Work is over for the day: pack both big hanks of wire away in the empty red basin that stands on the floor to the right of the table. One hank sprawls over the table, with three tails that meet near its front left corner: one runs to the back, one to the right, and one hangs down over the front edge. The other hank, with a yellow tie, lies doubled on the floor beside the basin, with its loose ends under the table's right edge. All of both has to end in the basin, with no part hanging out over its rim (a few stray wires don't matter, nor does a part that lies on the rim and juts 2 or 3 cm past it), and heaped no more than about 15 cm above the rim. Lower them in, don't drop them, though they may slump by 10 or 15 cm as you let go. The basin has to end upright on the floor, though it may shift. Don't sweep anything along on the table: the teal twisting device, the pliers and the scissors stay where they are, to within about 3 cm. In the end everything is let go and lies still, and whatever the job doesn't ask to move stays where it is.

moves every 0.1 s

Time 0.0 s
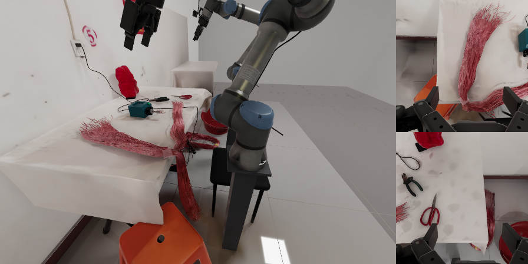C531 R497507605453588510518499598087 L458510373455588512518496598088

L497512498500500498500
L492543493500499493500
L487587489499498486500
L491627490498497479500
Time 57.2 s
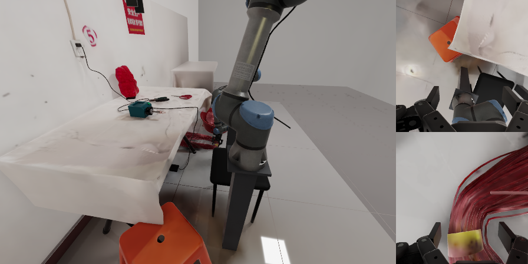C531 R556790633470587462421500562079 L468491359501600500485500599087

R499502499
R499503499
R499503499
R500502499
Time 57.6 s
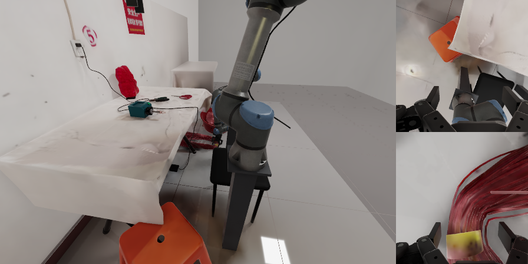C531 R556790632470587462421500562079 L468491359501600500485500599087

hold
hold
hold
R500500499500500500460
R500500499500500500460
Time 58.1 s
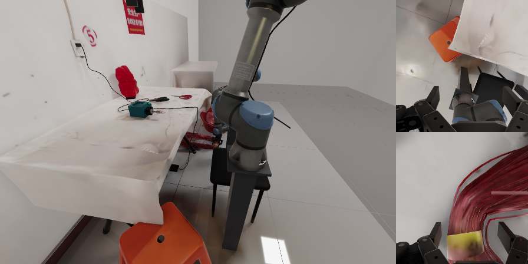C531 R556791632470587462421500562070 L468491359501600500485500599087

R500500500500500500460
R500500500500500500460
R501500499500500500460
R501500499500500500460
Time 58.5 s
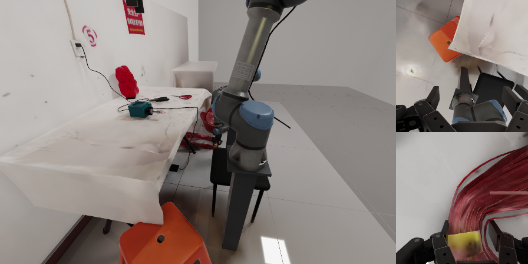C531 R555790632470587462421500562055 L468491359501600500485500599087

R501500499500500500460
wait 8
R504491502499500497490
R508481505498500495490
R513466510496500491490
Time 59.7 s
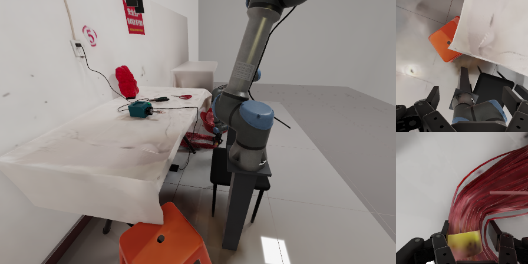C531 R558786633473588460421504562055 L468491359501600500485500599087

R514458514495500489490
R518448515494499486490
R520443515494499485490
R523439513494500484490
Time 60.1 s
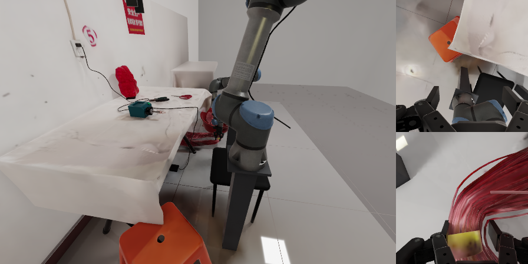C531 R564768637489588453423522560055 L468491359501600500485500599087

R522439512494500484490
R523440510493500484490
R523440509493500484490
R524439506493500484490
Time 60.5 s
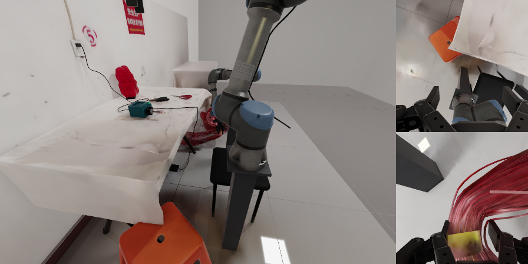C531 R573747640507584445430543557055 L468491359501600500485500599087

R524439504494500484490
R524439503494500484490
R524439503494500484490
R523438503494499485490
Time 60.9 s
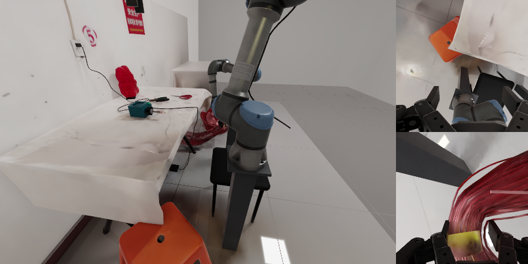C531 R582725640523576439440560552055 L468491359501600500485500599087

R522438503494498486490
R522438504495497486490
R521438504495496486490
R520437505496495487490
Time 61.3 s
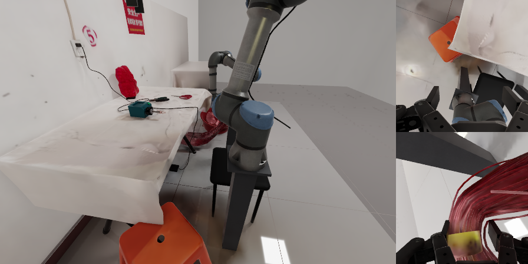C531 R589706641536567435449572547055 L468491359501600500485500599087

R519437505496494488490
R518437505497493488490
R517437505497493488490
R515436506497492489490
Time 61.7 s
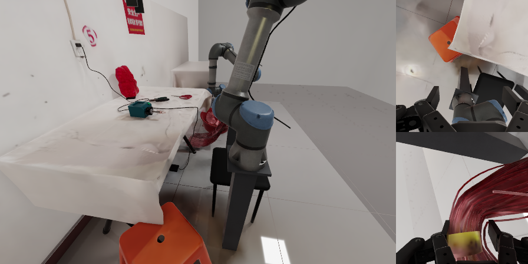C531 R596681642553556436458582538054 L468491359501600500485500599087

R513435507497492490490
R509435507498490491490
R507435507499490491490
R504435507499489491490
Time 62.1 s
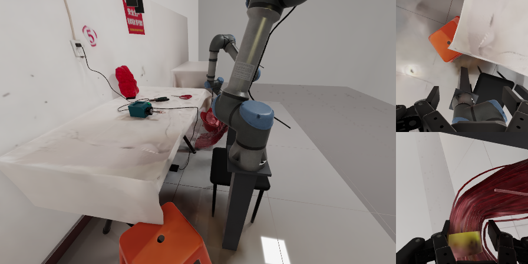C531 R600658645566548442464588531054 L468491359501600500485500599087

R503434508499489491490
R500434508499488492490
R499435508500488493490
R498435509500488494490
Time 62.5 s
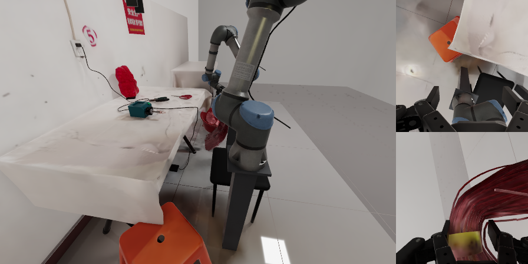C531 R600637647577541450469591526054 L468491359501600500485500599087

R497435511500488494490
R496435513500488495490
R495436514501489495490
R494437515501489496490
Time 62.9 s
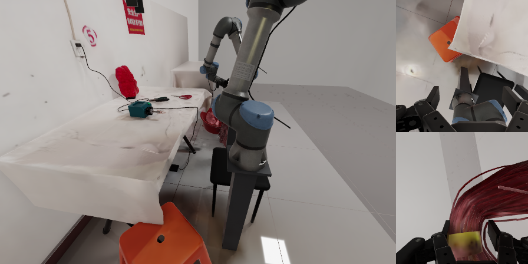C531 R599612651587534463472594521054 L468491359501600500485500599087

R493437517501490496490
R491438519501490498490
R491438520501490498490
R490438521501490499490
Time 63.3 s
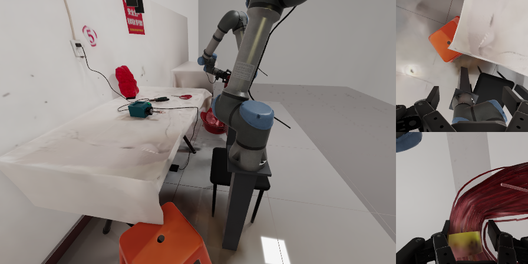C531 R596590658592531475473594518054 L468491359501600500485500599087

R490438522501490498490
R489438522501490499490
R489438521500490499490
R489438521500490499490
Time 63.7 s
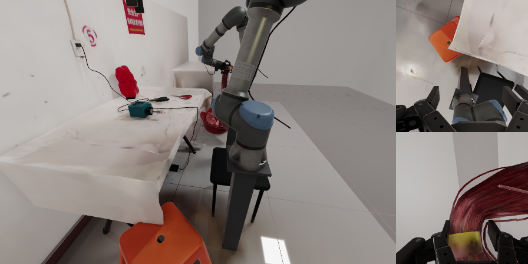C531 R592568665594530486472595515054 L468491359501600500485500599087

R490438521501491499490
R490439521501491499490
R490440521501491499490
R491447519501491499490
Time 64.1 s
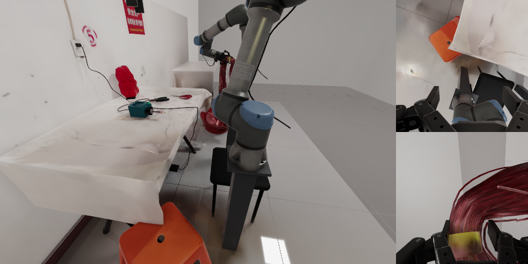C531 R589547673596528497472595513054 L468491359501600500485500599087

R493454516501492499490
R495466511501495499490
R496474508500496499490
R498487504
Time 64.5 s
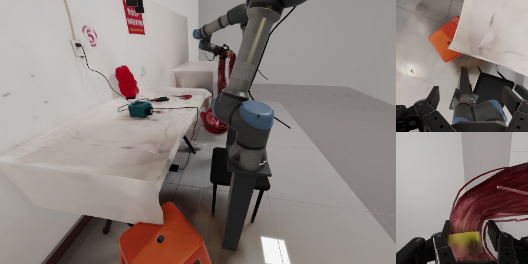C531 R587535676596527503473596511054 L468491359501600500485500599087

R499494503
R500498501
hold
hold
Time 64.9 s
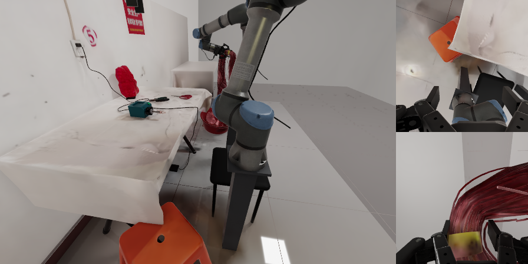C531 R587534677596527504473596511054 L468491359501600500485500599087

hold
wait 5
R499500503
R495498511
R490497523500500501490
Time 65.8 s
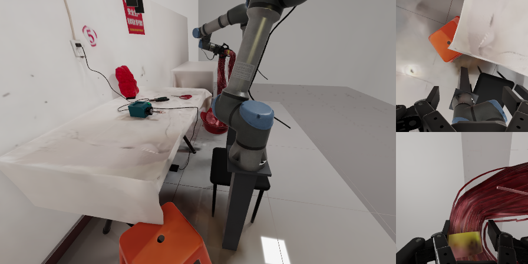C531 R586534678596527504472595512054 L468491359501600500485500599087

R485495536
R482495547499500501490
R480495558499499501490
R481497566
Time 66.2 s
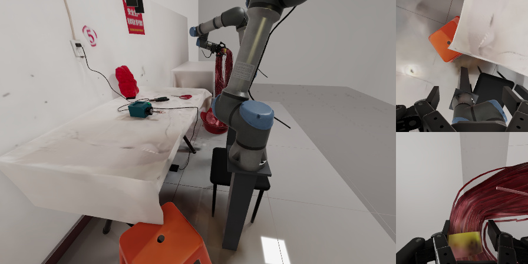C531 R579531696596529504471595511054 L468491359501600500485500599087

R484500574
R488503579500499501490
R493506583
R499509583
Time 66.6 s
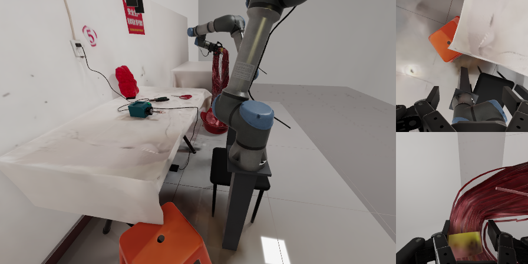C531 R575532721595530506469595511054 L468491359501600500485500599087

R505513583
R512516579500499499490
R517518575
R522519568
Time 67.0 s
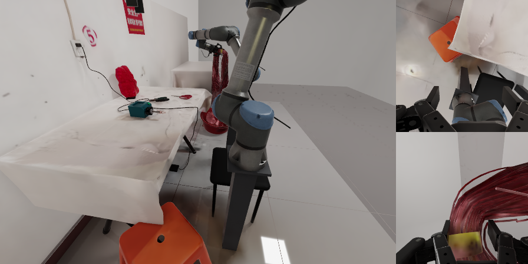C531 R579537753595530507470595511054 L468491359501600500485500599087

R524520561
R526520551500500498490
R525518542
R522516533
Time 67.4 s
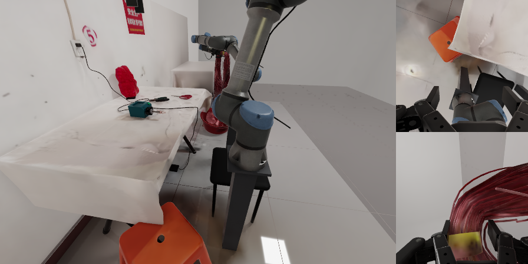C531 R587543769596528507471595511054 L468491359501600500485500599087

R517512524
R511508515
R505504507
R501502502
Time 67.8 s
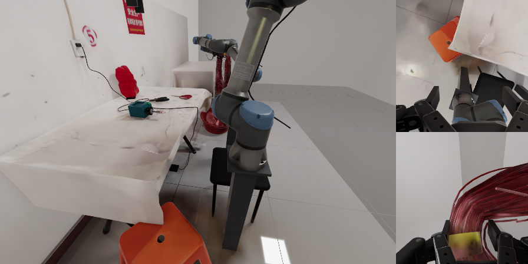C531 R592546776596528506471595511054 L468491359501600500485500599087

hold
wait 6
R500506501
R500512502500499499490
R500517502
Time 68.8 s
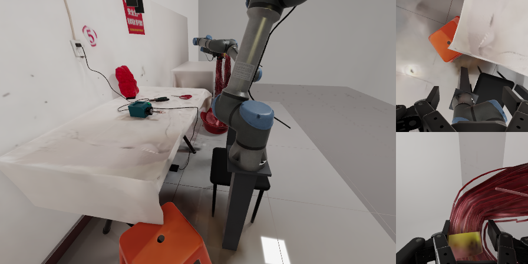C531 R592549776596527507472595510054 L468491359501600500485500599087

R500513501
R500511501
R500511502
R500514502
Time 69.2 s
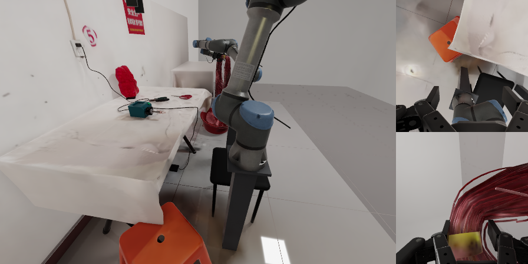C531 R592554777596527507472595511053 L468491359501600500485500599087

R500515503501500499490
R501518502
R501518502
R501512501
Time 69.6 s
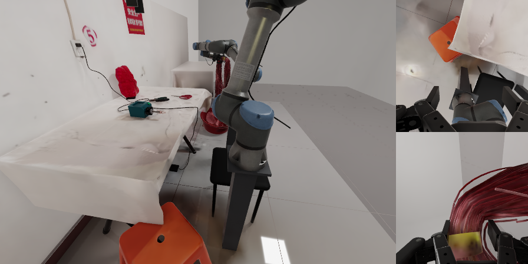C531 R592559777596526508473596511054 L468491359501600500485500599087

R501513501
R501514502
R501518502
R501518502
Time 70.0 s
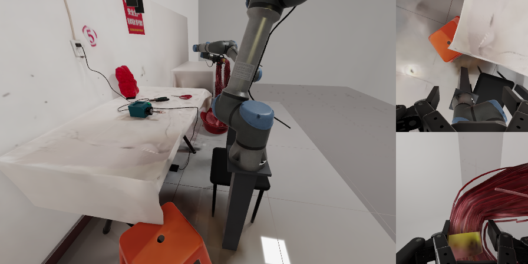C531 R592563778596526508473596511053 L468491359501600500485500599087

R501517502
R501517503500500499490
R501517502
R501516502
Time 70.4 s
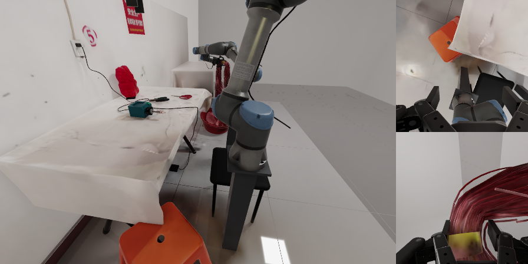C531 R592570779596525508474596511053 L468491359501600500485500599087

R500515501
R499517500501500499490
R499517499
R498518499
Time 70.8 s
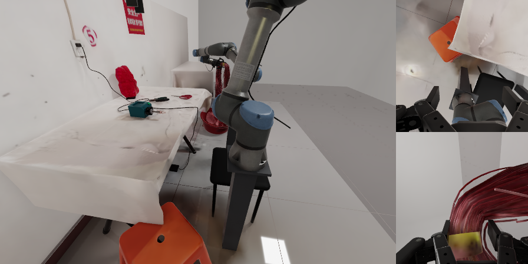C531 R592575779597525508475596512053 L468491359501600500485500599087

R498517499
R498518499
R498517498
R498516499500501499490
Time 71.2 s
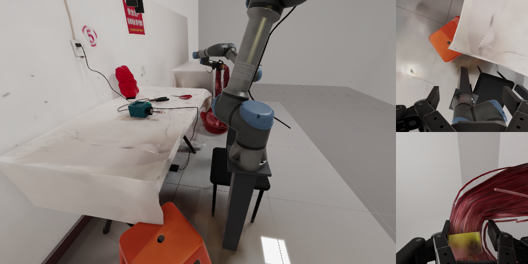C531 R591581779597524508475596512053 L468491359501600500485500599087

R497515497
R496515495
R494515493501500499490
R494514493
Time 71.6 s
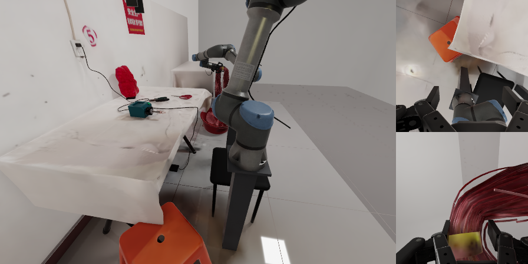C531 R589587777597523508476596513053 L468491359501600500485500599087

R494513494
R495516493
R495515493
R495514494500500499490
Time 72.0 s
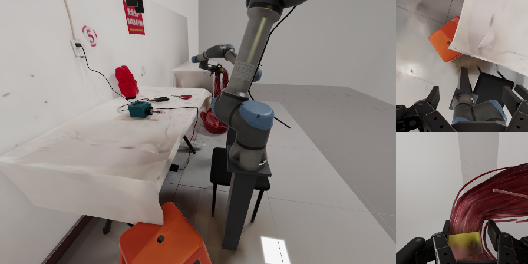C531 R588591775597522508477596513053 L468491359501600500485500599087

R495513493
R495513492
R494514491501500499490
R494513491
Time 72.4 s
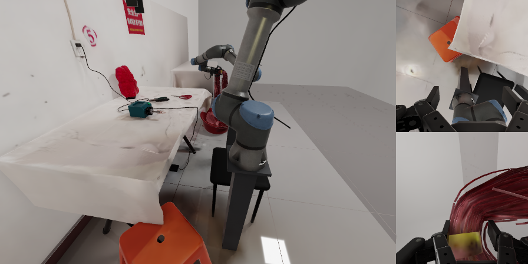C531 R586596773597521508478597513053 L468491359501600500485500599087

R493512491
R494514491
R494513491
R495512492
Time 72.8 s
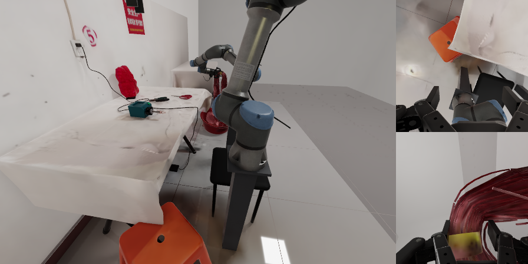C531 R584601770597521509478596515053 L468491359501600500485500599087

R495513491500500499490
R495513491
R495514489
R495515489
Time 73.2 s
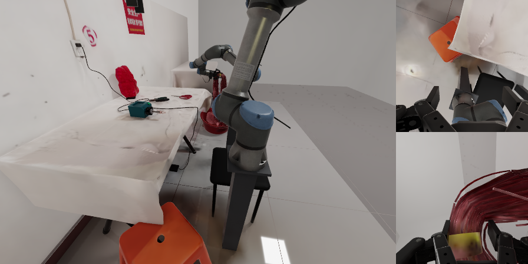C531 R582604767598520509479597515053 L468491359501600500485500599087

R495515489
R494514490
R495515489500501499490
R495514490
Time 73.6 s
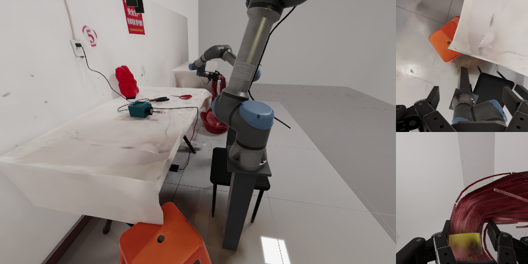C531 R580610763598520509479597516053 L468491359501600500485500599087

R496515490
R496515490
R496516489
R496516488
